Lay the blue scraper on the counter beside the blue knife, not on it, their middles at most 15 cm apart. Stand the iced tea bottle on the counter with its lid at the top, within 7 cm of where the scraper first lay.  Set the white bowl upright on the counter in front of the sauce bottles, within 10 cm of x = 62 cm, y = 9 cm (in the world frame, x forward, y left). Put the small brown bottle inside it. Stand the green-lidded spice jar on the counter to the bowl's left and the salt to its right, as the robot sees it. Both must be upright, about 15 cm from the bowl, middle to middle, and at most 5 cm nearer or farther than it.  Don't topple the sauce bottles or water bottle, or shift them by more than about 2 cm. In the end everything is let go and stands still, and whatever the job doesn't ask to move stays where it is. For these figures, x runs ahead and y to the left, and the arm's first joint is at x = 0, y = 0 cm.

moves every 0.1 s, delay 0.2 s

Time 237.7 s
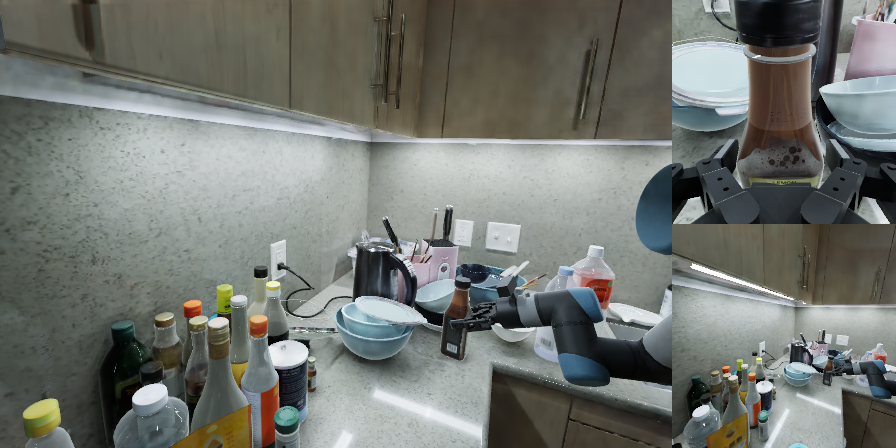C512 R582607447428543554560500580085

R531475477
R531474477
R522479483500502492500
R513485489500504485500
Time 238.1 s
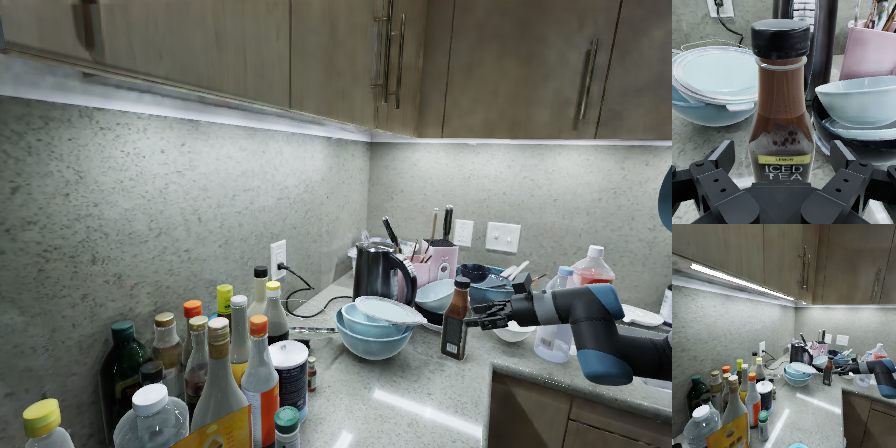C512 R591601440428543554560500580084

R507489493500506479500
R506490493500506479500
R506489492500506479500
R505489492500506479500
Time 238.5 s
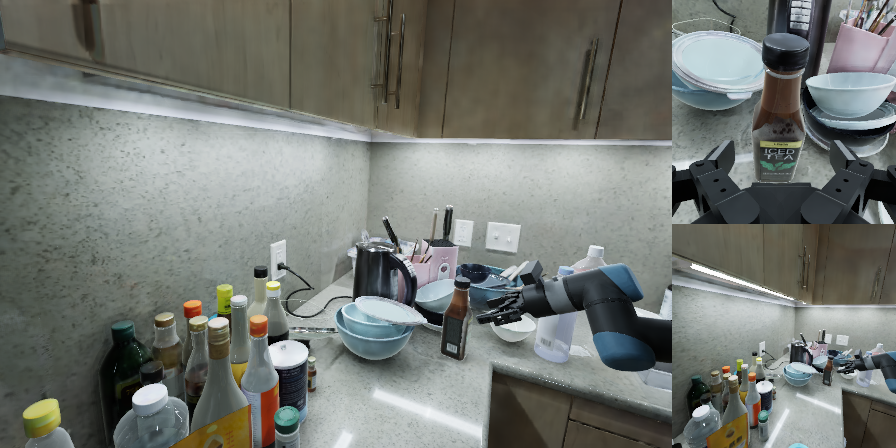C512 R595597436442558558563487576084

R506489492500506479500
R505489492499506479500
R504493494499504487500
R501496497500502494500
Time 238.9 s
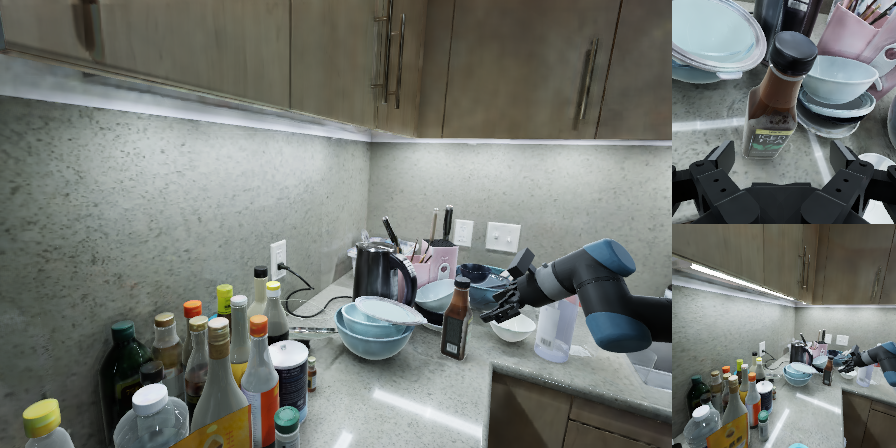C512 R598593434464570561563470571084

hold
hold
R499501498
R499501498
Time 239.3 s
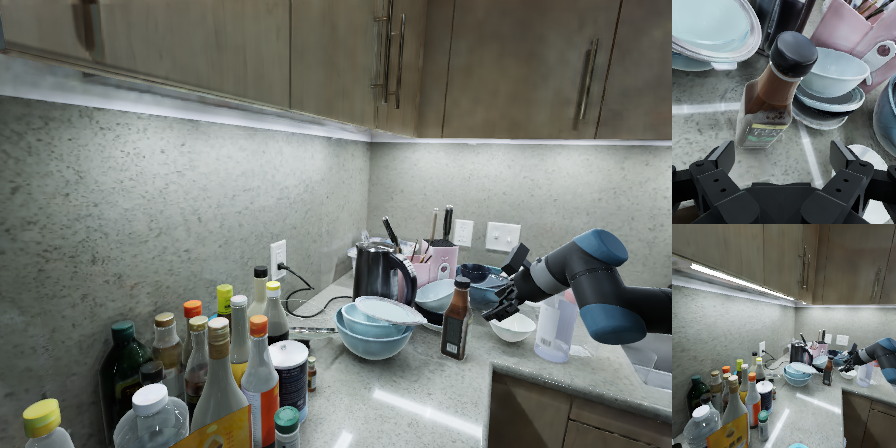C512 R598592434469572562563467570084

hold
hold
hold
R515511513499503497500
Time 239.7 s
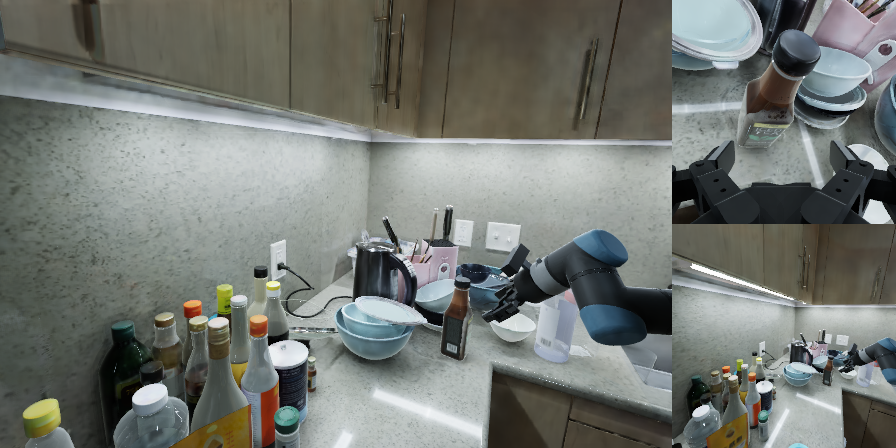C512 R598592433469572562563467570084

R548537539497512488500
R579560559496519480500
R576557551496518480500
R543532526498510489500
R513511506499503497500
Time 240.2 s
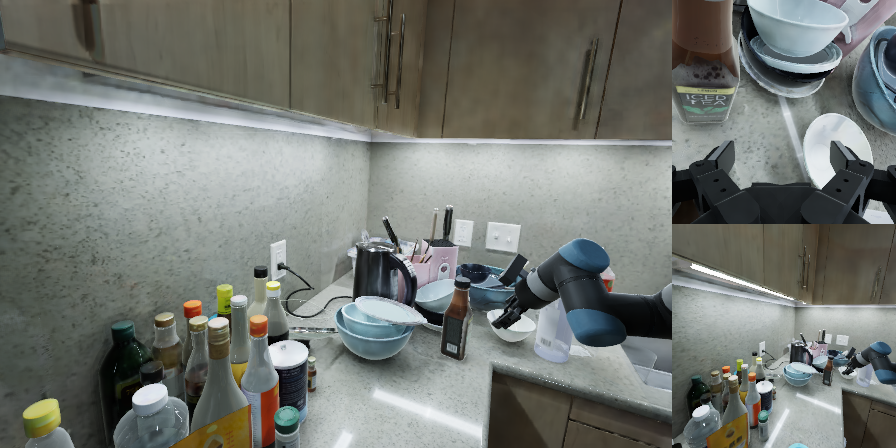C512 R619608449494578562567457560084

R501503500
R500503500
R501503500
R501503500
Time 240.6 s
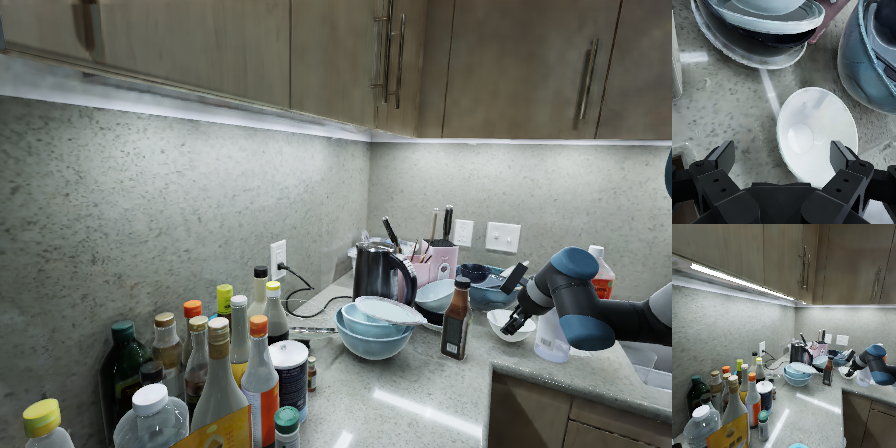C512 R622610451498578562568455559084

hold
hold
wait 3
R499505504500500500460
R499509508500500500460
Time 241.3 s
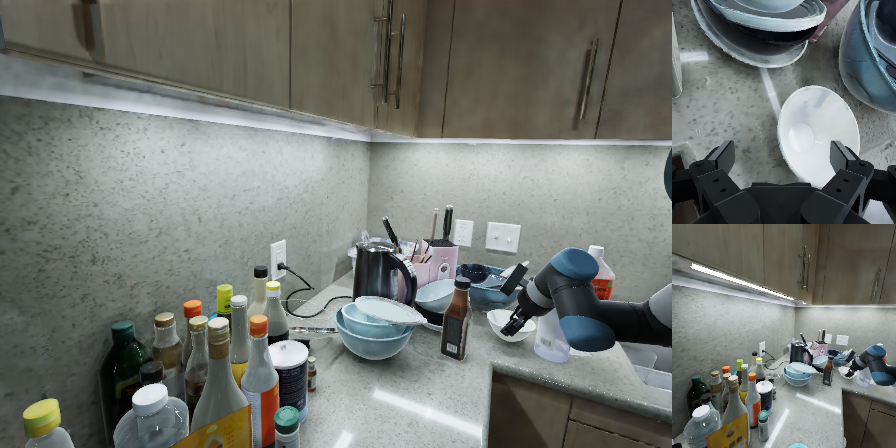C512 R623611451498579562568455559084

R499513510500500500460
R499513510500500500475
R499510507500500500489
R498509508
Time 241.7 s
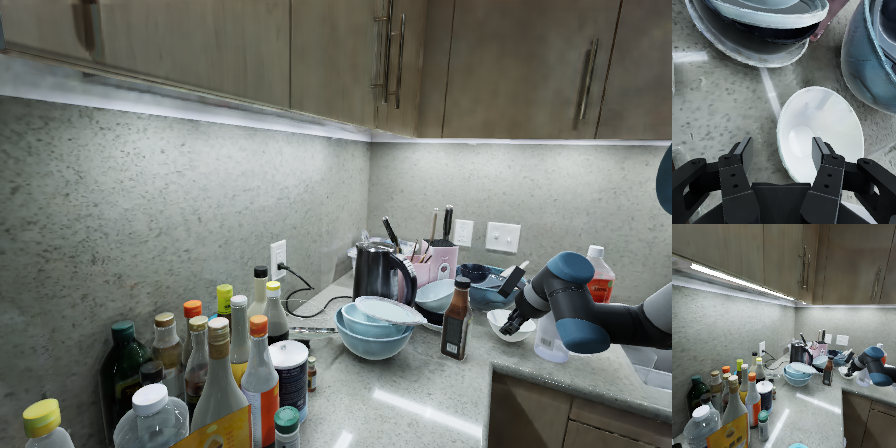C512 R622615453498579562568456559043

R498510508
R498513510
R498513510
R498510507
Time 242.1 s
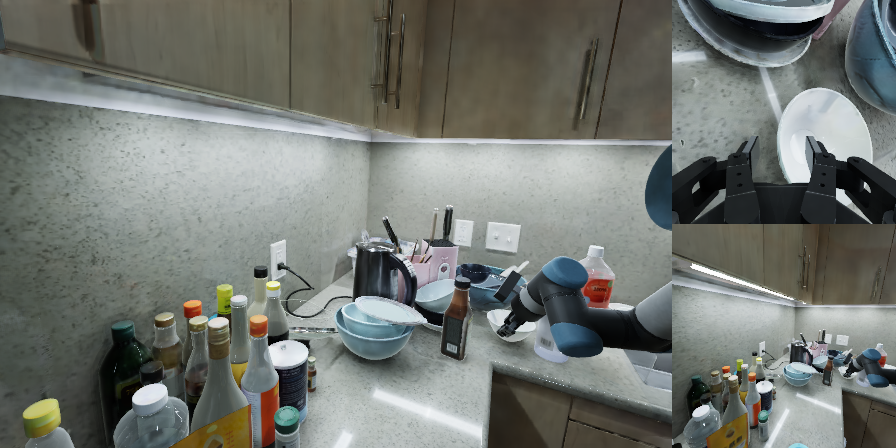C512 R622619456498579562568456559042

R499507505
R499505503
R499503503500500500460
R499501502500500500460
